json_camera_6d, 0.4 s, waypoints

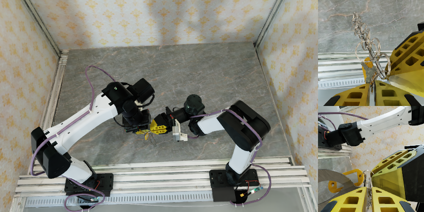R -26 88 850, -90 39 -22, -13 -70 -70, 3. L -57 91 834, 28 54 79, 95 -26 -16, 3. Camera 975, -2 -48 -88
{"right": {"position": [-0.026, 0.088, 0.850], "rotation": [0.424, 0.598, -0.680, -0.131, -0.702, -0.700], "gripper": 0.003}, "left": {"position": [-0.057, 0.091, 0.834], "rotation": [-0.122, -0.800, 0.588, 0.952, -0.262, -0.160], "gripper": 0.003}}

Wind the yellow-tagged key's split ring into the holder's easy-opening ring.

{"right": {"position": [-0.026, 0.088, 0.850], "rotation": [0.422, 0.597, -0.682, -0.132, -0.704, -0.698], "gripper": 0.000}, "left": {"position": [-0.057, 0.088, 0.830], "rotation": [-0.121, -0.799, 0.589, 0.951, -0.263, -0.162], "gripper": 0.001}}
